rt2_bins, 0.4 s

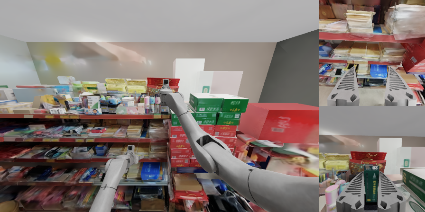R 716 -35 244, 100 -6 0, -6 -100 -1, 54. L 535 229 -324, 77 0 -64, 2 -100 3, 118. Base. Camera -119 23 335, 96 0 -28, 0 -100 0

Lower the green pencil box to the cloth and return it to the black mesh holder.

0 130 128 111 128 128 128 156 128 128 128 128 128 128 3 128 128 128
